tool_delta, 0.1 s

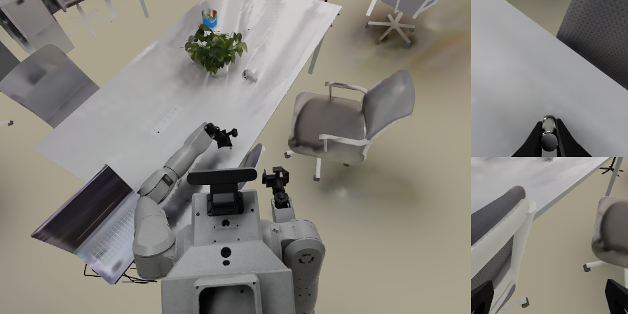R 183 1202 579, -6 35 94, 100 -2 8, 90. L -52 1279 790, 53 85 7, 13 0 -99, 12. Camera 1362, -1 88 48, 100 2 0

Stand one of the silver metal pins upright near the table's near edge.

R498499500500500500499 L503491519497500503488
